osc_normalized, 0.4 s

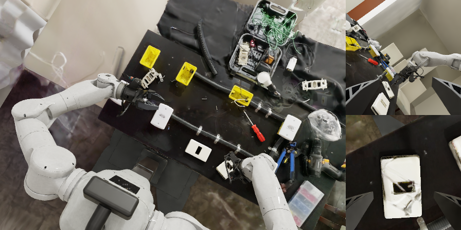R 268 -385 57, -16 9 -98, 46 89 0, 89. L 357 60 206, 14 -99 10, -57 0 82, 88. Camera 246 -66 1150, 10 5 -99, 46 -89 0

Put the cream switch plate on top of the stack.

[-0.001, -0.012, -0.052, -0.001, -0.002, 0.067, -1.00, 0.000, 0.000, 0.000, 0.000, 0.000, 0.000, -1.00]
